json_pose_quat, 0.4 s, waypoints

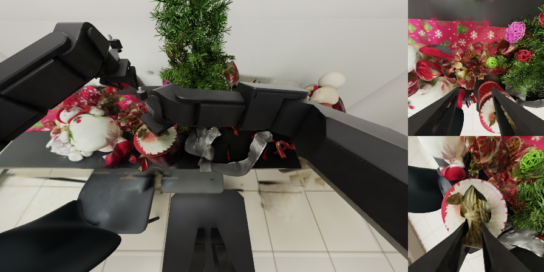R 444 188 209, 4 45 -89, 78 -57 -25, 29. L 600 309 274, 27 0 -96, 0 -100 0, 60. Base. Camera 220 22 559, 49 0 -87, 0 -100 0
{"right": {"position": [0.444, 0.188, 0.209], "rotation": [0.199, -0.879, -0.417, -0.115], "gripper": 0.029}, "left": {"position": [0.600, 0.309, 0.274], "rotation": [0.002, -0.991, -0.001, -0.135], "gripper": 0.060}, "base": [0.000, 0.000, 0.000]}

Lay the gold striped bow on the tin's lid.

{"right": {"position": [0.445, 0.189, 0.210], "rotation": [0.199, -0.877, -0.420, -0.120], "gripper": 0.025}, "left": {"rotation": [0.002, -0.991, 0.000, -0.134]}}
